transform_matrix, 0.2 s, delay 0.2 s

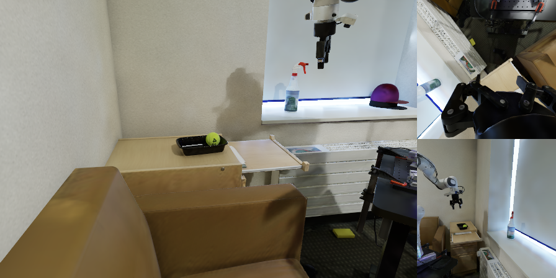R 447 -26 368, -5 -20 -98, -8 98 -20, 88. Camera 183 1073 424, 57 -75 -33, -80 -61 0
matrix: -0.995 -0.084 -0.052 0.447 -0.071 0.976 -0.204 -0.026 0.068 -0.200 -0.977 0.368; gripper: 0.088

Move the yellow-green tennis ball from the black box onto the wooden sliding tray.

matrix: -0.984 -0.135 0.113 0.553 -0.160 0.955 -0.249 0.062 -0.074 -0.263 -0.962 0.314
